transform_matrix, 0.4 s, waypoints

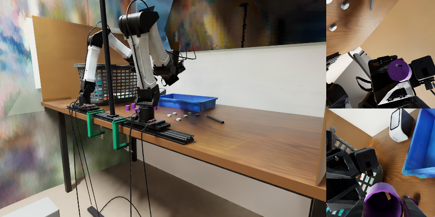R 321 -81 205, 64 75 -15, 35 -47 -81, 27. L 334 27 199, -5 -96 -29, 62 -25 74, 44. Camera -519 -792 242, 74 64 -20, 66 -75 0
right matrix: 0.679 0.354 0.644 0.321 -0.466 -0.470 0.750 -0.081 0.568 -0.808 -0.154 0.205; gripper: 0.027
left matrix: 0.779 0.625 -0.050 0.334 0.143 -0.255 -0.956 0.027 -0.610 0.738 -0.288 0.199; gripper: 0.044

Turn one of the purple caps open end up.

right matrix: 0.761 0.240 0.603 0.269 -0.197 -0.800 0.567 -0.105 0.618 -0.550 -0.562 0.124; gripper: 0.021
left matrix: 0.994 0.109 -0.025 0.300 0.045 -0.592 -0.804 0.053 -0.102 0.798 -0.594 0.172
